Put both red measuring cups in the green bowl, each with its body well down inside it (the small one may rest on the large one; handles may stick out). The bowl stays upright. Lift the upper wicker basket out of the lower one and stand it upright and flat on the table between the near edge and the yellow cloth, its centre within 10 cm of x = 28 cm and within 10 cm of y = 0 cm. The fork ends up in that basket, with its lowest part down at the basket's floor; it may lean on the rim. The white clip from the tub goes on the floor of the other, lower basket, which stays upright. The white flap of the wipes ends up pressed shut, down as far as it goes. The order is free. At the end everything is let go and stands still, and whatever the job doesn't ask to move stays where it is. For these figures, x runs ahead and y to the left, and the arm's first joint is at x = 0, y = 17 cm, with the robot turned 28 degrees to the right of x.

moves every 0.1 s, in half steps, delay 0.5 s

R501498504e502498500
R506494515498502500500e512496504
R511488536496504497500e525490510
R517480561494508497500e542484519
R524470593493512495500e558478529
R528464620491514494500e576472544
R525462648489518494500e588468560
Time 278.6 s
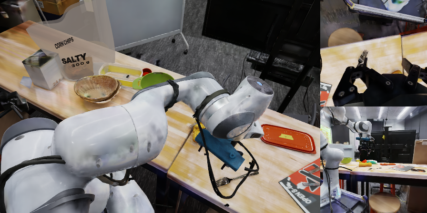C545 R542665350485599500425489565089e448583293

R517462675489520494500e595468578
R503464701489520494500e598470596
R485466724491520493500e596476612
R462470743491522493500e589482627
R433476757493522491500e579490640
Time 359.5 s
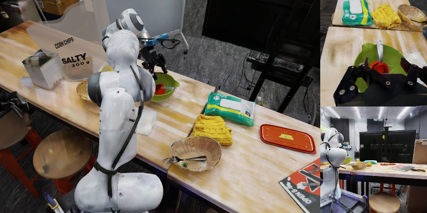C545 R501671469551571451443486419084e465615387

R406512542555550509500e499454467
R398508541557556513500e500448464
R393504538556562515500e498444459
R391498535554566519500e499444457
R390492531549570520500e499444457
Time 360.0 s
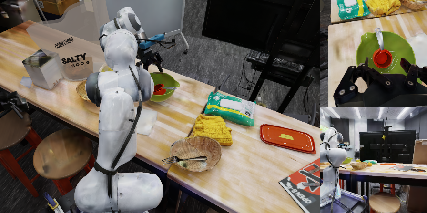C545 R491675477544581461429505429084e464614386

R392488528545572521500e501446458
R397484524541570523500e501448458
R404482519536568526500e501450458
R413480515530564525500e502452460
R423478510525560524500e502456462
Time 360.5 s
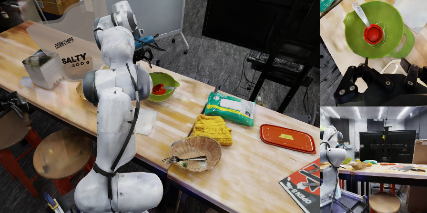C545 R473675488527594479409518463084e463610383

R436480506521552522500e504460464
R447484502515542519500e503464468
R460488496510530516500e502470472
R473494490506520511500e504474476
R481496489505514509500
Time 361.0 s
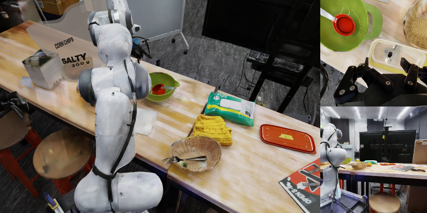C545 R457672495510599494401510504084e463605380

R486498488503510507500
R486498488503508509500
R486498488503508509500
R486498488503508507500
R490500484501506506500
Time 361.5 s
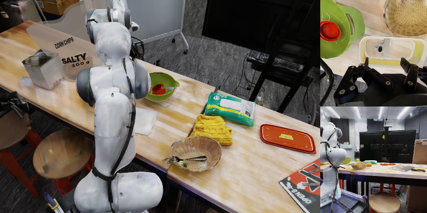C545 R452670497504600499402504520084e462603378

R495504483
R498508488
R503510494
R502508498
R502506502
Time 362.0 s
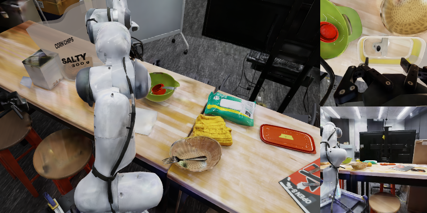C545 R450669496501600501403501522084e463602377

hold
R499498504
R499498504
R499498504
R499498504
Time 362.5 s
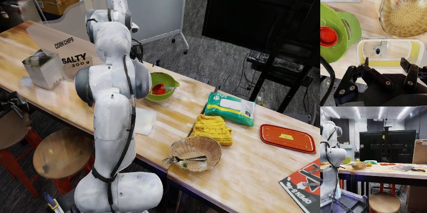C545 R450670494500600500403500524084e463600375

R499498504
R499498504
R499498504
R499498504
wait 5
R502532502
R502562502
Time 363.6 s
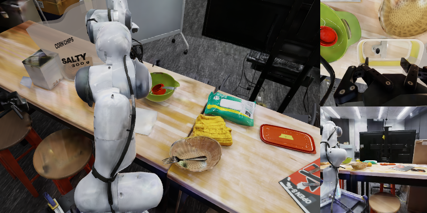C545 R450670495500600500403500524084e463600375

R501590504500498498500
R502580500
R505582497
R505578495
R505568493
R505564493
R507558493
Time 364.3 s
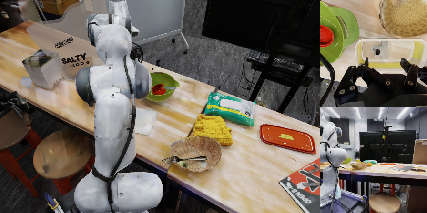C545 R450679496500600499403500523084e463602376

R507544493
R507538493
R507532493
R507530493
R507528493
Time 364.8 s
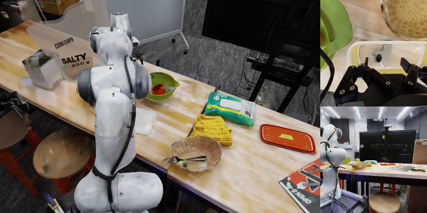C545 R449692496500600499403500523084e463604378

R507526493
R507526493
R507524493
R507522493
R507516493
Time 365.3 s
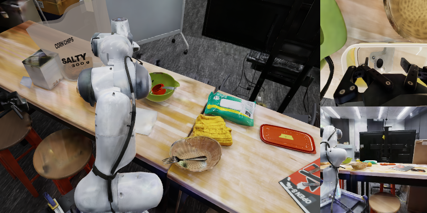C545 R449697496500600499403500523084e463605379

R507512493
R507508493
R507506493
R507504493
R507504493
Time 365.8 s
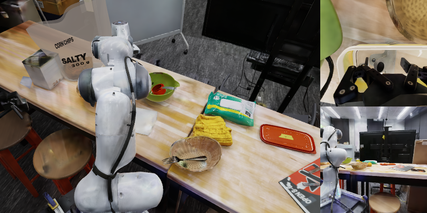C545 R449701496500600499403500523084e463606380

R507504493
R507500493
R509496493
R507494493
R507494495
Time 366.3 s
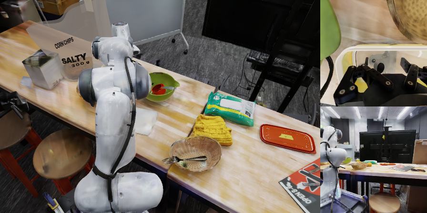C545 R449702496500600500403500523084e463606380

R503494496
hold
hold
hold
hold
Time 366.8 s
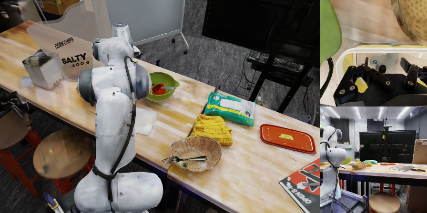C545 R450702495500600500403500523084e463605380

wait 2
R500502502500498500460
R500502502500498500460
R498502502500498500460
R498502502500500500460
R500494500498500500460
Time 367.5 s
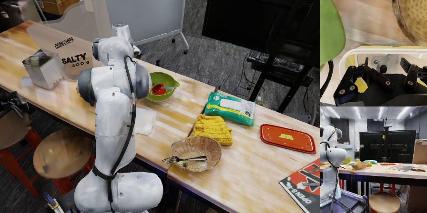C545 R450702495501600500403501523084e463604379

R500484502498500500460
R500466502498500500460
R500450502
R500436500
R501430496
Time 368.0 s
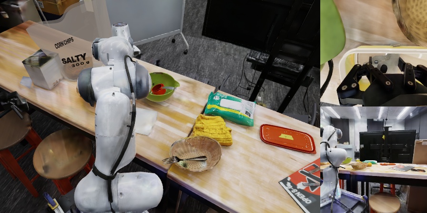C545 R450701495501600500402500522067e463604379

R499416494
R499402494
R499424494
R499448496
R497476495
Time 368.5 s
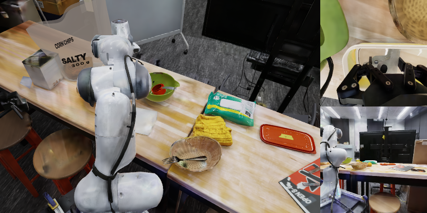C545 R450695496501600501402500522067e463603378

R497492495
R497496495
R497496495
R496496499
R497496504
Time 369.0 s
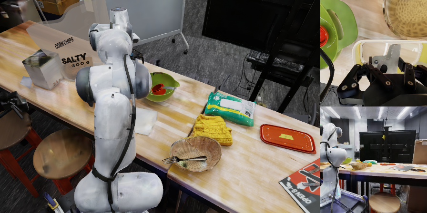C545 R450684496501600502402500522067e463601376

R497500506
R499502506
R499504504
hold
hold
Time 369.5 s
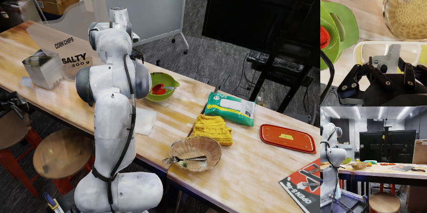C545 R450683495501600500402501522067e463601376

hold
hold
hold
hold
hold
